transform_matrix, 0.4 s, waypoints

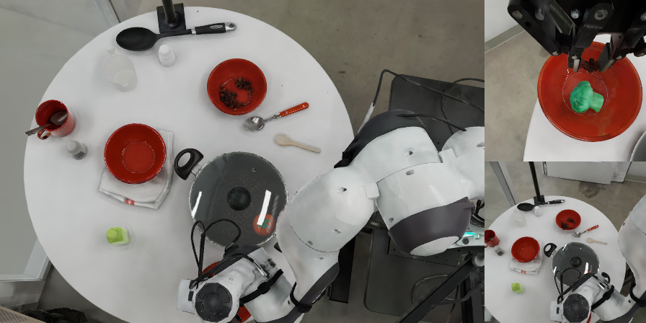R 522 316 103, -3 2 -100, 72 -69 -4, 31. Camera 500 254 1437, 3 -21 -98, -98 -18 1
matrix: 0.690 0.723 -0.032 0.522 0.724 -0.690 0.018 0.316 -0.009 -0.035 -0.999 0.103; gripper: 0.031

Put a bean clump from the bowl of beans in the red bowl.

matrix: 0.698 0.716 -0.005 0.530 0.716 -0.698 0.005 0.317 0.000 -0.007 -1.000 0.052; gripper: 0.000
